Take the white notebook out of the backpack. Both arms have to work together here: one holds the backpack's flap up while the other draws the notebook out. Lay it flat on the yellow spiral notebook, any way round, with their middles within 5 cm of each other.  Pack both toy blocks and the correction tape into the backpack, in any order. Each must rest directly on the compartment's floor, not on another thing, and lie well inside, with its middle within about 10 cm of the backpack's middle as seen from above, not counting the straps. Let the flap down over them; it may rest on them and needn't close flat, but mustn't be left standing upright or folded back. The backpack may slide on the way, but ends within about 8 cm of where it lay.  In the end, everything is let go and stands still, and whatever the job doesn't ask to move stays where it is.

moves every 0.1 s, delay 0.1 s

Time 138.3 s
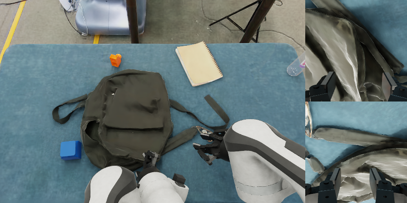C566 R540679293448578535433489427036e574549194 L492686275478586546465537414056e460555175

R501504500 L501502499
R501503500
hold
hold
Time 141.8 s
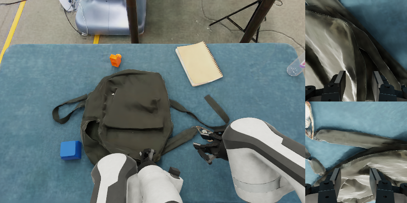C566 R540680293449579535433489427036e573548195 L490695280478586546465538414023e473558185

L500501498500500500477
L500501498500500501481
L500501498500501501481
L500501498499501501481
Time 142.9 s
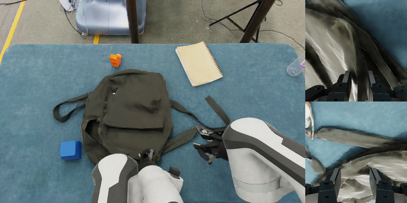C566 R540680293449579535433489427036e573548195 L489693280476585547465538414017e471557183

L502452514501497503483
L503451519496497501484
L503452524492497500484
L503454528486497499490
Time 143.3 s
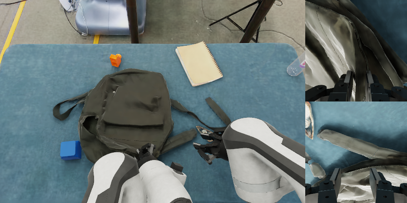C566 R540680293449579535433489427036e573548195 L488681284472584546464535413015e462555180

L503458529481498499490
L504462530477498498490
L505466530474498498490
L506470530471498498490
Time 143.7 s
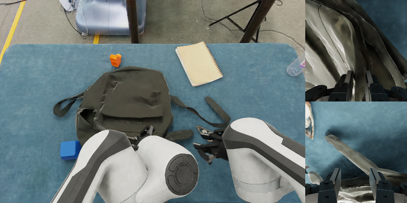C566 R540680293449579535433489427036e573548195 L487668291470591530464518408014e455551186

L508472531470498498490
L508474533469497497490
L508474535469497497490
L508476537469496497490
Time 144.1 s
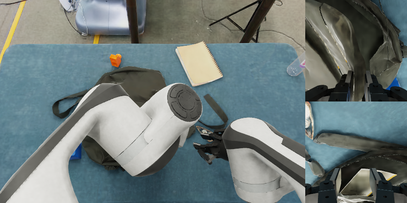C566 R540680293449579535433489427036e573548195 L487660298469595504463491407013e450549203

L508477539469496497490
L508480541469496498490
L507483543470497498490
L507488545470497499490
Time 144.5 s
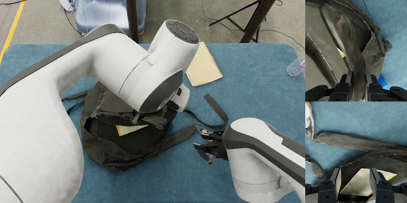C566 R540680293449579535433489427036e573548195 L487652305470592475464465414013e445554227

L507492545470497499490
L507496545470498500490
L506498545471498501490
L506500546471498502490
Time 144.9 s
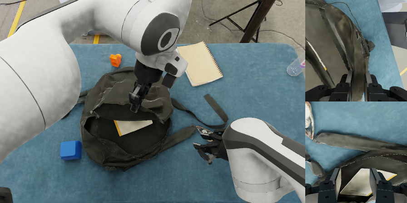C566 R540680293449579535433489427036e573548195 L487649313470581449463441429012e444568252

L506500544475498502490
L506499540481497501490
L505494538491495500490
L504486536500493499490
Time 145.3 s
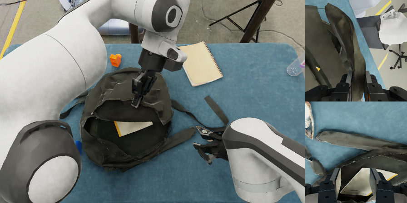C566 R540680293449579535433489427036e573548195 L489653317466562429463422449012e450587268

L500481529504494498490
L499484520504496499490
L499490513503497501490
L499496510502498501490
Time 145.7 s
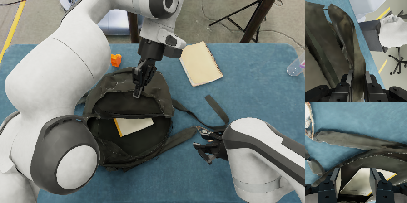C566 R540680293449579535433489427036e573548195 L489649323471564429463424447012e454595272

L499500508502498502490
L499500506
L498499505
L498497503
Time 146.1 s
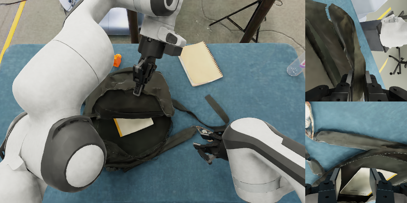C566 R540680293449579535433489427036e573548195 L489650324471564429464424446012e455598273

L497496501
L497497500
L498498499
L498499498
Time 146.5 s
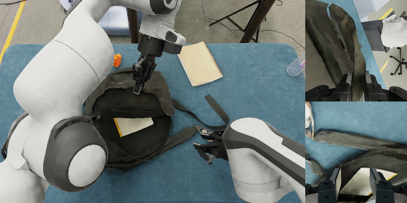C566 R540680293449579535433489427036e573548195 L489649325471565430464425445012e456598273

L498499498
L498499498
L498499498
L498499498
L498499498
L498499498
L498499499
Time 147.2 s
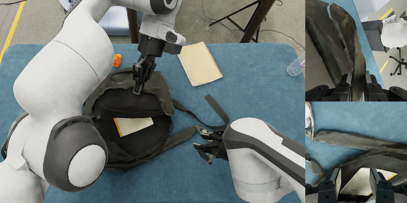C566 R540680293449579535433489427036e573548195 L489649325471565430465424445012e456598273

L498499499
hold
hold
hold
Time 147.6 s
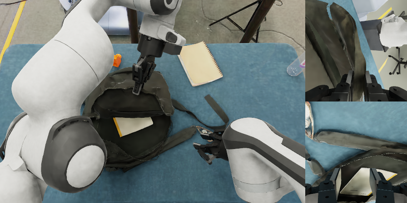C566 R540680293449579534433489427036e573548195 L488648324470565430465424445012e455597272

hold
L502501501
L502501501
L502501501
R488506506501504501500 L502501501
R475511512501509503500 L502501501
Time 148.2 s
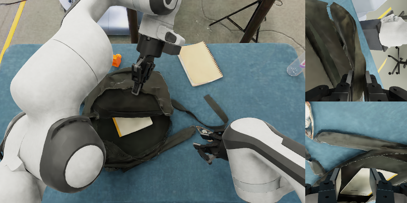C566 R540680293449578535432489427036e572548197 L488648324470564430466424445012e455597272

R464517518501512503500 L502501501
R461523523500513501500 L502501501
R461527527499513499500 L502501501
R462530528498514499500 L502501501
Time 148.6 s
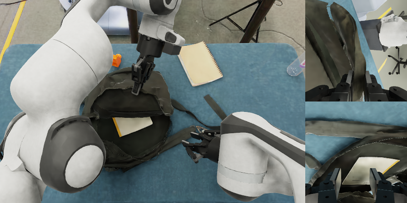C566 R528682296447573544425484436036e567548204 L488648324470564430466424445012e455597272

R462531529498514499500 L502501501
R460531528498514500500 L502501501
R459531527499514501500
R459532528499513501500
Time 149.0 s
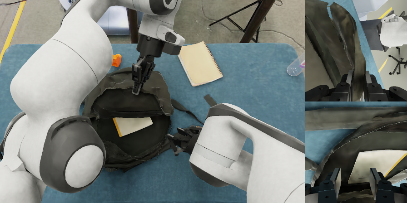C566 R517688303452571552416481448036e555549216 L488649324470565430465424445012e455597272

R459533528499512501500
R464531525498510500500
R468532527498508500500
R472531527498505499500
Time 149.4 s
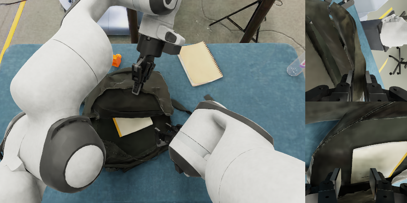C566 R507694309456570557412479458036e545553226 L488649325470565430465424445012e455597272

R478528524499504499500
R481526521499502499500
R483524518
R484521515
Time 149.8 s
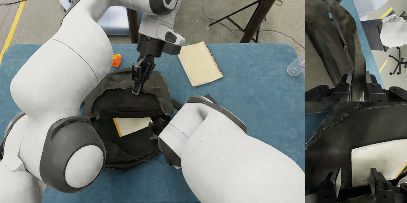C566 R503699316457570558411479459036e538558232 L488649325470565430465424445012e455597272

R485519513e474516513
R487515508e477513509
R487513507498502500500
R487512506
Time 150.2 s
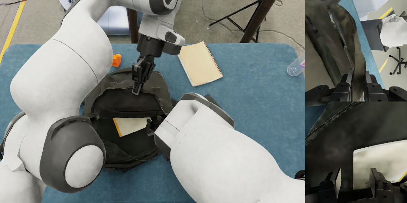C566 R501702319458570558411480459036e534560235 L488649325470565430465424445012e455597272

R488511507
R489512508
R490512508
R490511506e481510504
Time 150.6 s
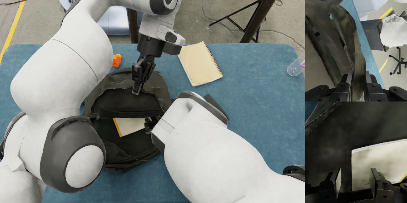C566 R499703322458570558411480459036e532562236 L488649325470565430465424445012e455597272

R491510503e482509502
R491509501
R491508499
R492507499
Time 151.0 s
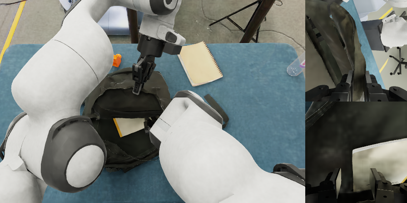C566 R499704322458570558411480460036e530563237 L489649325471565430465425445012e455597272

R492506499
R493506499
R495505499
R498503500
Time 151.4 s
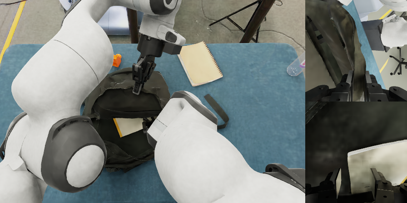C566 R497705322458570557411479460036e528564237 L489649325471565430465425445012e455597272

hold
R502499501
R502498500
R501498499
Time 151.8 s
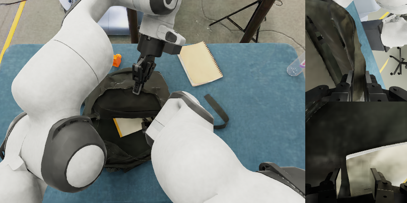C566 R497706322458570557410479461036e527564237 L489649325471565430465425445012e455597272

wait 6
R500501498
R501503496
R501505495
R501507494
R501507495
R500506496
R499505497
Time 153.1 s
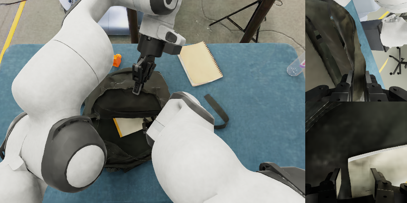C566 R498707322459571557410479461036e527564237 L489649325471565430465424445012e455597272

R499505498
R499505498
R499504499
R499503499
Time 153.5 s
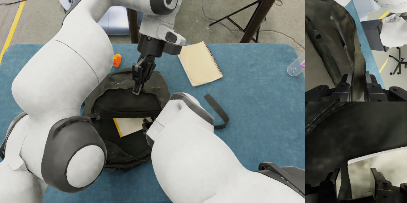C566 R498707321459571557410479461036e527564237 L489649325471565430465424445012e455597272

R500502500e495502499
R500502500
R500502500
R500502500
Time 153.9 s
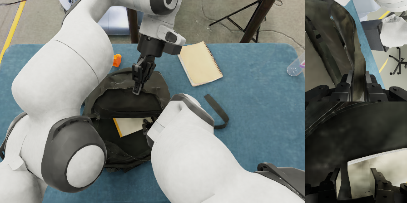C566 R498707321458570558410479461036e527565237 L489649325471565430465424445012e455597272

R500502500
R500502500
R500502500
R500502500
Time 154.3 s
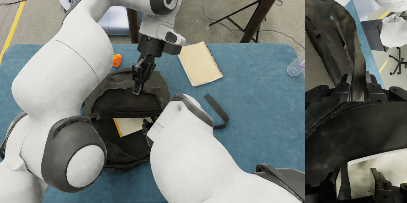C566 R498707321458570558410480460036e526565237 L489649325471565430465424445012e455597272

R500502500
R500502500
R499501500
R498500500
R494500499
R490500498
R488498497
R486496496499502502500
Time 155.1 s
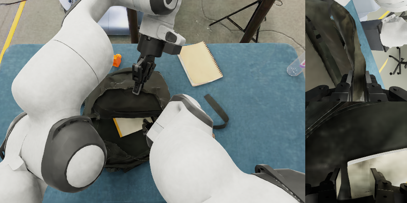C566 R497707321458570558410479461036e525565236 L488649325471565430465424445012e455597272

R485494496498503504500e492499490
R486491496497504505500e493497489
R487489497496504510500
R491487498494504514500
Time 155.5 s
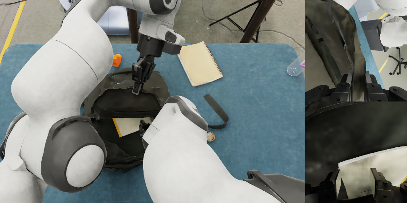C566 R493707319457570557410474464036e524565235 L488649325471565430465424445012e455597272

R496486500492504519500
R500484500491504522500
R500483499489503524500
R499482497488502525500
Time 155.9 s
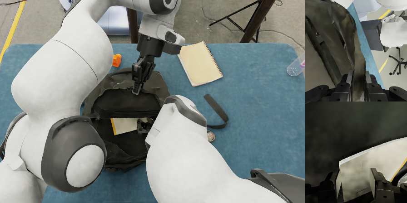C566 R492706320446566552416454471036e526565236 L488649325471565430465424445012e455597272

R496482496487501525500
R495482495487500525500
R491482495490498523500
R490482497493496522500
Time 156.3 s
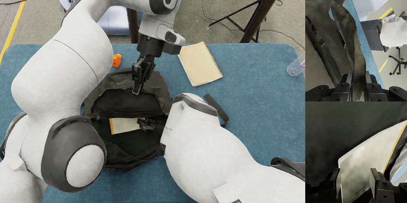C566 R490704318431558543430431480036e530565240 L488649325471565430465424445012e455597272

R490485501496497522500
R491488504498498521500
R494491505499499516500
R495493506501501513500
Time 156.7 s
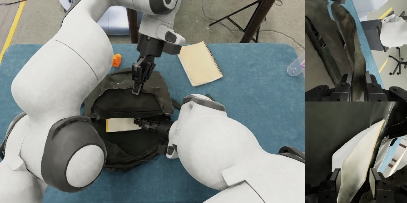C566 R487702317419544538447417482036e532567244 L488649325471565430465424445012e455597272

R494492508503502512500
R492491510504504513500
R495491512504504509500
R498492511504504505500
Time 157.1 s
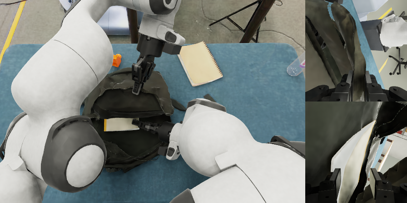C566 R484703317415534539457411484036e531570248 L488649325471565430465424445012e455597272

R500500500500500500500
hold
hold
hold
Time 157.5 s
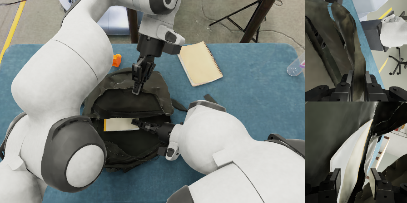C566 R484703317414533540458411484036e531571249 L488649325471565430465424445012e455597272

R497500501
R493500502
R490500503
R487500504
R486500504
R485500506
R486499508
R488499509
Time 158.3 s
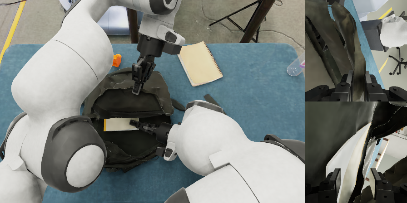C566 R481703316414533538458411484036e530571248 L488649325471565430465424445012e455597272

R490499509
R493499509
R495499509
R496499509
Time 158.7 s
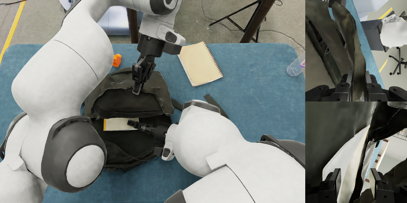C566 R480703316414533538458411484036e529571248 L489649325471565430465424445012e455597272

R496499509
R496499509
R496499508
R496499508
R496499508
R496499508
R496499508
R496499508
R496499508
R496499508
R496499508
R496499508
R495498506500501498490
R494498505499501497490
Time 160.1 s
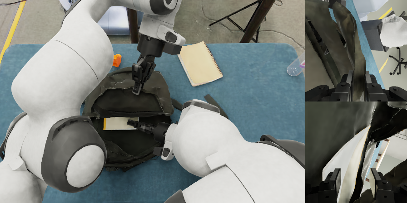C566 R480703316414534538458411484034e529571248 L489649325471565430465424445012e455597272

R494497504498501496492
R495495504498502496500
R497493504499502497500
R498492504
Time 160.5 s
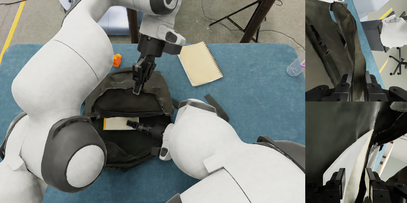C566 R479704316415538537454412487026e528571247 L489649325471565430465424445012e455597272

R498491504
R499491504
R499491504
R499491504
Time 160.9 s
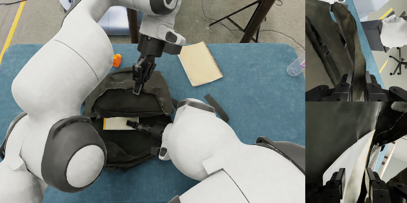C566 R478704316416539537454412487026e528570247 L489649325471565430465424445012e455597272

R499491504
R500491504
R502493503
R503495502
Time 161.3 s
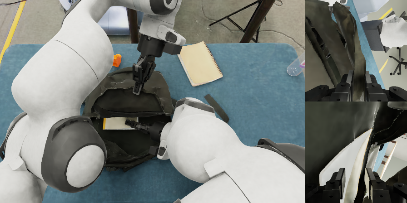C566 R477703317416539538453412487026e529570246 L489649325471565430465424445012e455597272

R503498500
R503500499
R503501499
R503501499
R503501499
R502500499
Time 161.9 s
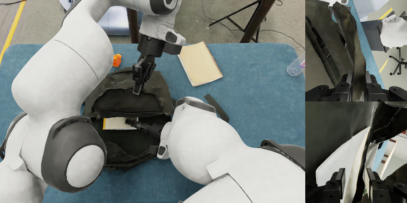C566 R478702317416539538453413487026e529569246 L489649325471565430465424445012e455597272

hold
hold
hold
hold
R500499500499500501474
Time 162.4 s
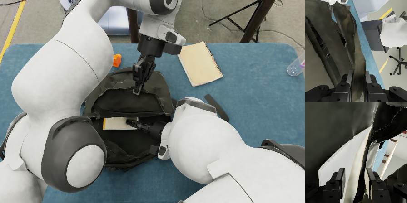C566 R478702317416539538453413488026e529569246 L489649325471565430465424445011e455597272

R500499499498500502474
R500499498497501502477
R499500497497501503486
R500500494493502504491
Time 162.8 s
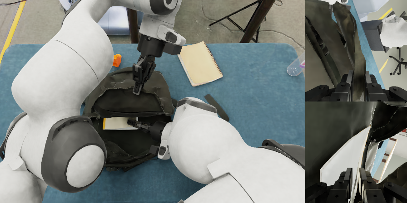C566 R478702317416538538455411490009e530569246 L489649325471565430465424445011e455597272

R501500491489503506491
R503498485484503508492
R505497480481503510493
R512492473480500512494
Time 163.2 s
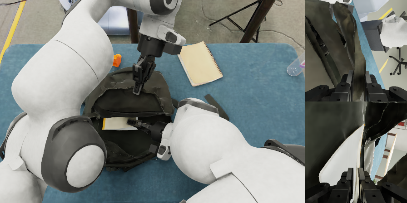C566 R479700315415536537464407507004e532568246 L489649325471565430465424445011e455597272

R517486469479498514500
R525480468477496515500
R531476468477495515500
R537471470476495513496
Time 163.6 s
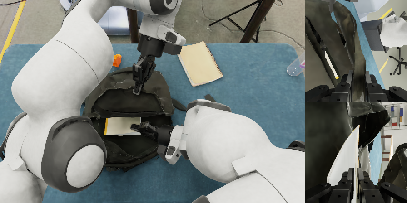C566 R484696308409532528475406524004e537565245 L489649325471565430465424445011e455597272

R540468471475495511496
R529465464474501510496
R517463457473508510496
R506464456471511511496
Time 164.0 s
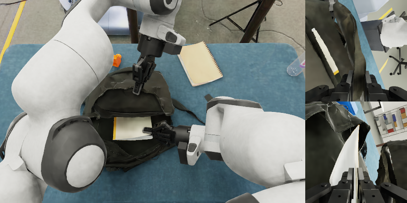C566 R495686302406527522485412545004e547559240 L489649325471565430465424445011e455597272

R503464457469510512496
R506466467468509513496
R510468476467508513496
R516471484467506514496
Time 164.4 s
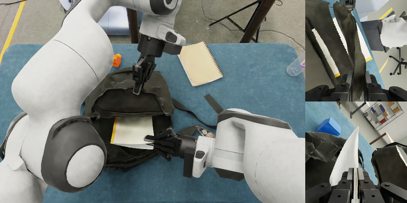C566 R496675293405521525502428570004e554553228 L489649325471565430465424445011e455597272

R519474487467505515496
R524477492467504516496
R527478496467504517496
R534476498470503517496
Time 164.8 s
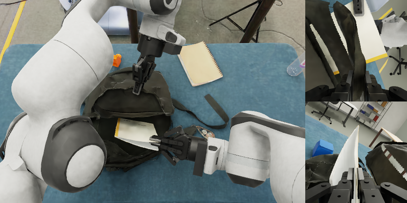C566 R503666291404514524517460590004e561550221 L489649325471565430465424445011e455597272

R540473499473502516496
R551467496479501514496
R560462494483501511496
R570464492487503509496
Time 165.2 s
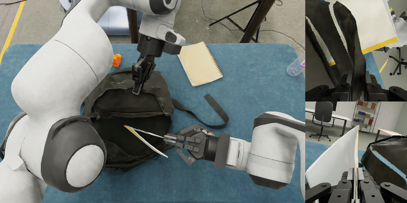C566 R516659291403507524523481596004e566550217 L489649325471565430465424445011e455597272

R577467491490505507496
R584477490493509505496
R588485490495513503496
R583492502496516502496
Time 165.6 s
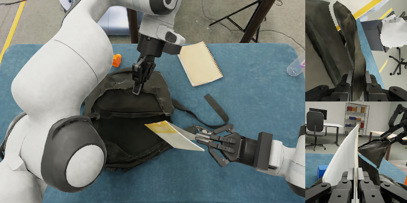C566 R544651289407504537536490593004e573549208 L489649325471565430465424445011e455597272

R576496513497518501496e504501503
R558499539497519500496
R544503562496521499496
R532508582495523498496
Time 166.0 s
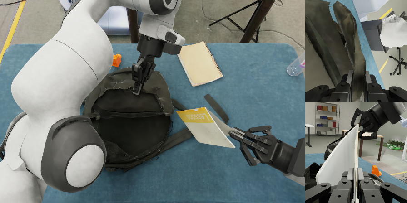C566 R561648298417502556556491583004e575549207 L489649325471565430465424445011e455597272

R524513592494523497496
R514514568495515497496
R506514541495507497496
R504513520496502498496
